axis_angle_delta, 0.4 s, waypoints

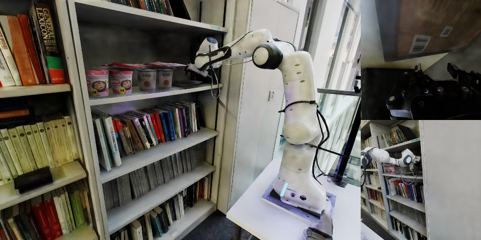R 793 -184 490, 68 -24 -69, 63 67 39, 70. Camera -110 861 601, 66 -69 -31, -72 -69 1

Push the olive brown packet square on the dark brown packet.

position: 1.4 0.5 -2.2; rotation: -0.02 -0.21 -0.98 2.6; gripper: 7.0
